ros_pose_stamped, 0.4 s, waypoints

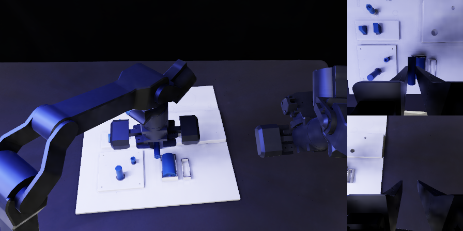R 290 -259 140, 50 5 -87, 10 -100 0, 27. L 315 33 94, 20 1 -98, 7 -100 0, 11. Camera -120 -2 713, 65 -1 -76, -1 -100 0
right_pose: {position: {x: 0.2898, y: -0.2595, z: 0.1401}, orientation: {x: -0.965, y: -0.047, z: -0.258, w: 0.015}}
right_gripper: {position: 0.0267}
left_pose: {position: {x: 0.3149, y: 0.0329, z: 0.0944}, orientation: {x: -0.994, y: -0.034, z: -0.101, w: 0.001}}
left_gripper: {position: 0.0115}

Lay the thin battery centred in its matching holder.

right_pose: {position: {x: 0.2898, y: -0.2592, z: 0.1400}, orientation: {x: -0.964, y: -0.047, z: -0.260, w: 0.015}}
right_gripper: {position: 0.0275}
left_pose: {position: {x: 0.2998, y: -0.0371, z: 0.0577}, orientation: {x: -0.995, y: -0.039, z: -0.092, w: 0.001}}
left_gripper: {position: 0.0065}
